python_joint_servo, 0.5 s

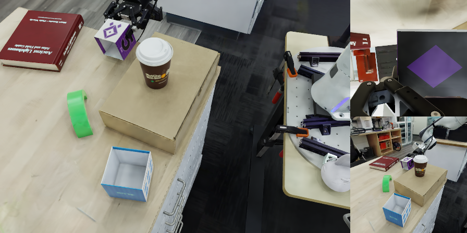R joints -32 52 17 -84 65 102 -126, 707 3 84, 23 94 -26, -96 26 11, 81. Camera 387 614 647, 11 -53 -84, -98 -21 0
arm.servo_j([-0.567, 0.913, 0.292, -1.463, 1.134, 1.788, -2.196])
arm.gripper.move(0.081)

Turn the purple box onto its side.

arm.servo_j([-0.586, 1.127, 0.317, -1.215, 1.074, 1.614, -2.286])
arm.gripper.move(0.070)
